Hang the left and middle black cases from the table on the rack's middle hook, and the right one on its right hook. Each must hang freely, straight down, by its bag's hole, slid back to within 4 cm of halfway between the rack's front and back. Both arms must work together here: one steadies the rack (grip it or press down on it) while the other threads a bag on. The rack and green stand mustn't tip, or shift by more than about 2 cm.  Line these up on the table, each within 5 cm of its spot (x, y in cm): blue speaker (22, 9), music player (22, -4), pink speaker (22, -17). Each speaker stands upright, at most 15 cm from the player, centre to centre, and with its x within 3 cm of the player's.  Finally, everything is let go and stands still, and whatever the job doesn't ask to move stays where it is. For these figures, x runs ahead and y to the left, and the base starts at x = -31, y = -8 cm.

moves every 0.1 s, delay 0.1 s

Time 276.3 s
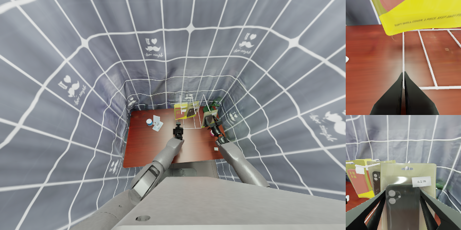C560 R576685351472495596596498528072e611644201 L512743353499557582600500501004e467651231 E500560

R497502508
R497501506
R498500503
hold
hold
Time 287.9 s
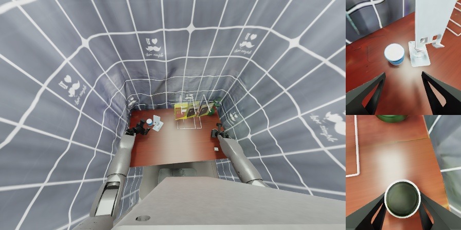C560 R605739334508587549599499485058e603647208 L433727351541570558582499443084e431648220 E500560

R497500501500500501492e505499502 L492493533501504501500
R497500501500500501492e505498502 L492499529499504501500
R498500501 L495497520
L496496511
R502500499 L497498503
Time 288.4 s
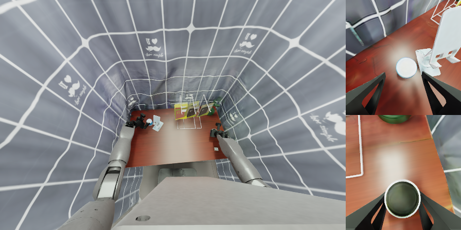C560 R603739335507586550599500486059e604647209 L432725362543570557579500439084e430646232 E500560

R501495498 L497502497
R501489498 L497503497
R501490499 L497502498
R501490500
R501490498
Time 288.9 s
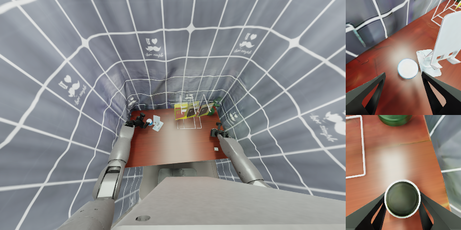C560 R603736335507587549599500486059e604647208 L431726361543571556579500439084e429646232 E500560

R500489499
R500490499
R501491499e509497497
R501491499e510496497
R502490499
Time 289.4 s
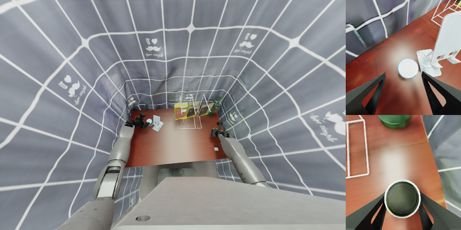C560 R603732334506587549599501485059e606646206 L431726361543571556579500439084e429646232 E500560

R502493500
R499496500
hold
hold
R485499499500499499490 L502503500501501500500
R470498499500497499490 L504505500501502499500
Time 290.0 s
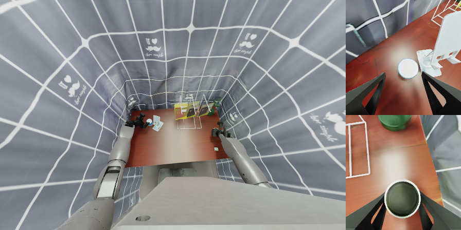C560 R603730333509587549599498486059e606646205 L431726361544570556579500439084e429646232 E500560

R459498499500496501490 L504507499501502499500
R453499499500496502490 L505508499501502499500
R457498499 L506506501501503499500
R460498500501498500490 L506505501501503499500
R460497500501497501490e490503501 L505505502
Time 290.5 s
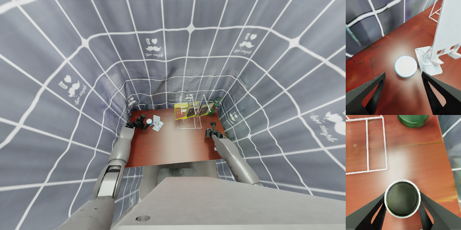C560 R583730332505587549600499491059e600648204 L433730360547569556576500435084e430646234 E500560

R459498500501496501490e492503503 L505506501501501499500
R461496501501497501490 L505507501
R464494505502498500490 L505506501501501499500
R460493505502497500490 L507505502
R457495503501497501490 L507505503
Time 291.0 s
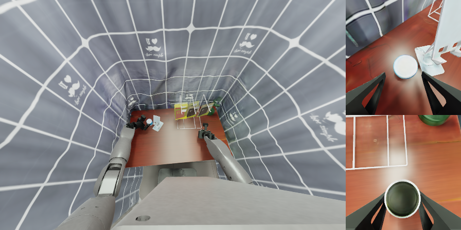C560 R567731330503587549600499496059e595650205 L433732360548568556576500434084e430645236 E500560

R457495502501497501490 L506505503
R459496503e487503508 L506505503500501499500
R460496503501497501490e488503509 L505505503
R462501504501497501490 L505506504
R467506504 L507507504
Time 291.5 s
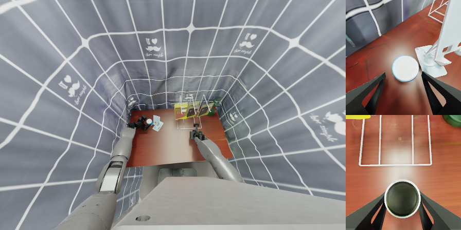C560 R548730329500587549600500502059e588651207 L434735361549567556575500434084e431645239 E500560

R475516503 L508507504
R482522502500499501490 L507507504
R494516503e499500509 L505504503
R500508505 L505504504
R503503507 L505506504
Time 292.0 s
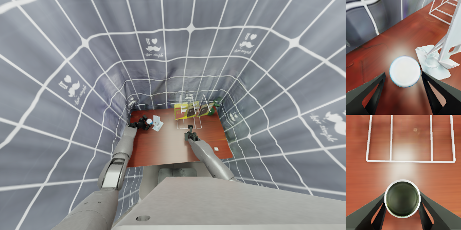C560 R540739329499587548600500503059e583652210 L435738362549567556575500434084e433644242 E500560

R502502505502500500533 L506505503500500500466
R500500502501500500533 L506502502500500500466
R500500500500500500524 L503501500500501500478
R500501500500500500505 L503501500500501500492
L503500501500500500491
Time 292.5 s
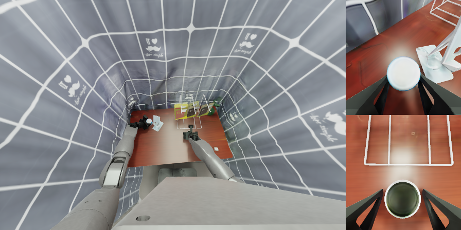C560 R541739330499587550600500502089e583652211 L436739363549567556575500434059e433644243 E500560

L503500501500500500491
L502500500
L501495498
L499489498
L498489500
L495492498
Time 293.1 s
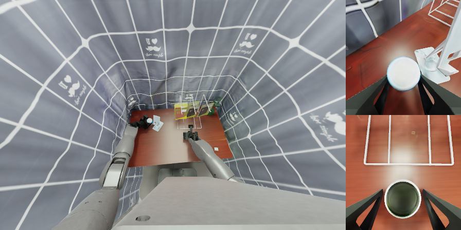C560 R541739330499587549600500502089e583652211 L438736363550567555574500433059e433645241 E500560

L493492496
L492492495
L492492496
L493492497
L494491498
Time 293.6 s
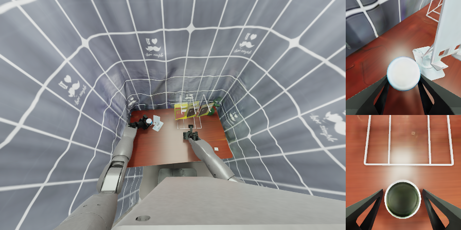C560 R541739330499587549600500502089e583652211 L436734360549568554574500433059e432645238 E500560

L494492498
L495494500
L496496501
L497497501
L497497501
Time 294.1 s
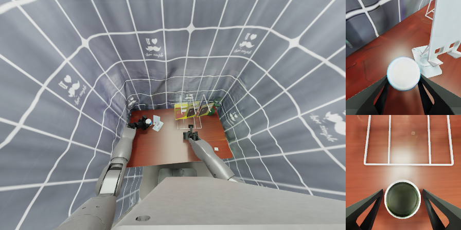C560 R541739330499587549600500502089e583652211 L436733359549568554574500433059e431646235 E500560

L497497502
L497497502
L497498501
L498499501
hold
hold
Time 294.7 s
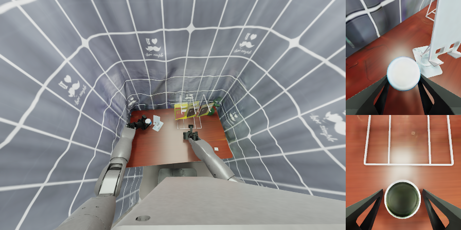C560 R541738330499587550600500502089e584652210 L435731359549568555575500434059e430647231 E500560

hold
R500487498 L498498485500498500490
R500475495 L496496471500495500490
R499466494 L495496460499494501490
R505474487501501500500 L499506451497494501490
R511480483 L503506451497493501490
R512487483 L504501465499494500490
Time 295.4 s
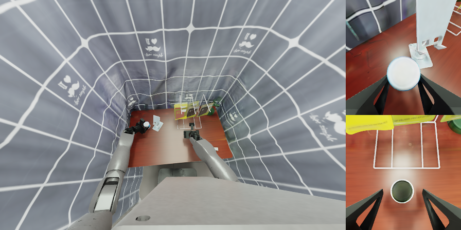C560 R542725328499585552600500502089e587651205 L432729344542569559581501442059e430649216 E500560

R521498481502501500493 L514500474500495499490
R528505481504502500493e527492479 L521497483501495499490
R535510476504503499500e530490476 L525497483500495499490
R526510481 L518501486
R523508482502501499495 L520502490500497500490
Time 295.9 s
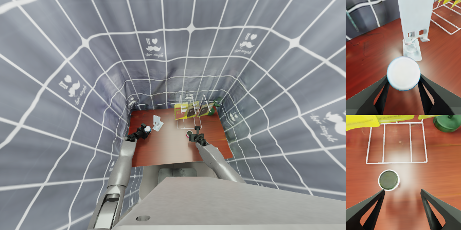C560 R555727320502583555600498499082e596649196 L440728335538568562585500448059e436650202 E500560

R524505483505501500495 L525501491500495500490
R530506481506502500500 L533499491500495500490
R526508482 L527500493
R525510481501501499495 L530503493500498499490
R526508482503501500495 L531503494500496500490
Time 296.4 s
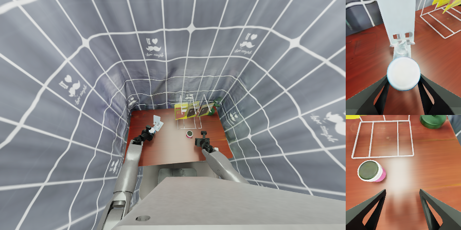C560 R566729314503578562600500496073e604644187 L451729332533568565589500455059e445651196 E500560

R532507480505502500500e511490477 L537501495501494500490
R525508482502502499500e507493482 L530500496500497499490
R522509480502502499495 L533501495500498499490
R521509480503501500495 L532502495500496500490
R531508479504502500500 L534501495501494500490
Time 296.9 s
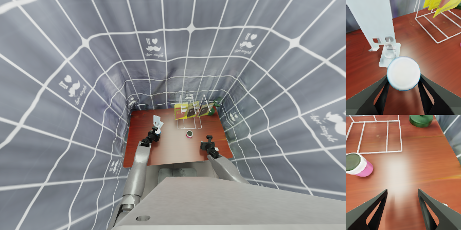C560 R576731308504573568600501493066e609641181 L463729331528568568592501461059e454652193 E500560

R525508482 L529501496
R525509482502502498495 L528504496500499499490
R525508481504502499495 L521508497499498500490
R529508480505502500500 L519510497500497501490
R522509481 L516507497e502500499
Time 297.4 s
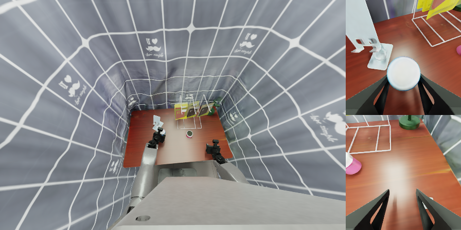C560 R590734300508568573599500489060e613637175 L475732329524568570594501467059e462652191 E500560

R521509482500501499494 L514508498e496501502
R518505487502502500494e500496489 L509510499
R518503489503502500500e499496490 L498510502
R516505489 L499508502
R510507487500500500500 L503506501
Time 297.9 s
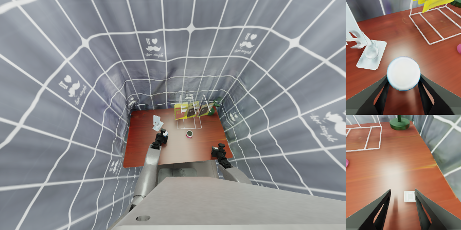C560 R599736296510566575599500487054e615634171 L479736328525568569594500466059e462652192 E500560

R507505490501500500500 L503504502
R508503492 L503504501e493501503
R508503493501501500500 L503504501e492501503
R506502495 L503502500
R504502496 L498504501
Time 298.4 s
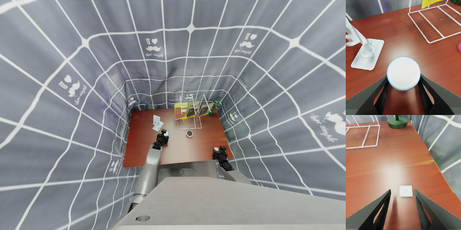C560 R602737293510564576599500486054e615634170 L480738328526568569594500466059e461652193 E500560

R501501497 L499506502
R501501498 L500505502
L500503501500500500524
L500502500500500500524
L500501500500500500519
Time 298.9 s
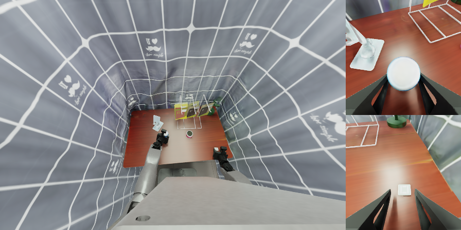C560 R602737293510564576599500486054e615633169 L480738329526567570594500466080e461652194 E500560

hold
hold
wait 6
R500503501 L499489496
R501506502 L498477492
R502508504 L496468493
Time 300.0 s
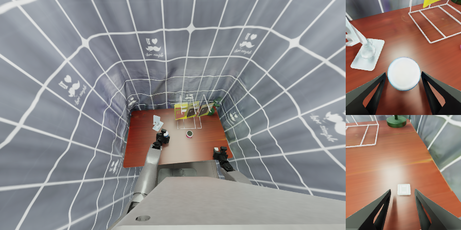C560 R603739292510565575599500486054e615634170 L480734329525567570594500466082e461652192 E500560

R501507507500499500500 L495472488
R499506508 L491474486499499501500
R498506506 L488475484
R498507503 L483475483499499500500
R497507502 L478477482498499500500
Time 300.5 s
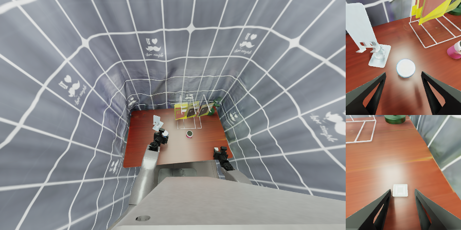C560 R605742293510565575599500487054e615635172 L476721323524567570594500467082e458650182 E500560

R496505503 L476479482498498501500
R497503504 L479481483
R498502504 L488486487499499500500
R498502504500500500470 L495494492
R499501504500500500470 L499498497
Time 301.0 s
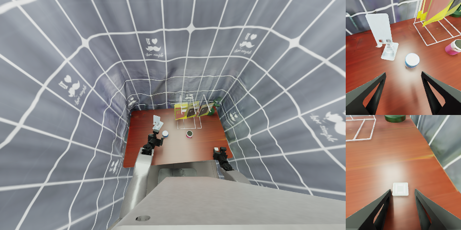C560 R603744293508564576599501488038e614635172 L467713316521570569595501470082e454647175 E500560

R502495502500501499482
R505490501499501499491
R504491500499501499491
R499490499500499500491
R499492498
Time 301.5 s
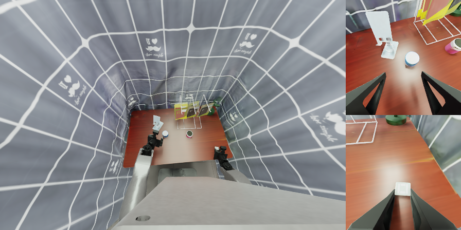C560 R603740294509564576599500488033e615635171 L467714316522570568595500470082e454647174 E500560

R499491498
R501491499
R500491499
R500492499
R500492499
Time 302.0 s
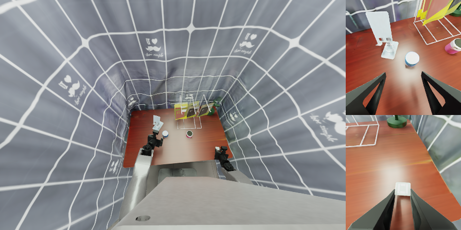C560 R603736293509564576599500488033e616633170 L467713316522570568595500470082e454647174 E500560

R499495499
R499498500
hold
hold
R485499504
R470499507500499500490
